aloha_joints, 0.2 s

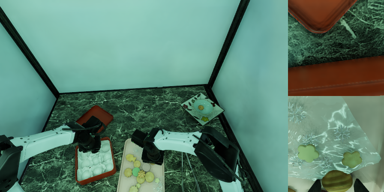R joints 57 118 78 -51 0 68, 212 -97 17, -1 0 -100, -23 -97 1, 47. L joints -36 107 66 -44 -7 -42, 295 213 35, 16 3 -99, 13 -99 -1, 37. Camera -50 -66 813, 67 -1 -74, -5 -100 -3
[-0.621, 1.860, 1.160, -0.760, -0.124, -0.741, 0.39, 0.998, 2.059, 1.369, -0.888, 0.004, 1.183, 0.49]

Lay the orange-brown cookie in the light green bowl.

[-0.619, 1.860, 1.153, -0.751, -0.118, -0.727, 0.00, 0.996, 2.063, 1.354, -0.867, 0.004, 1.179, 0.48]
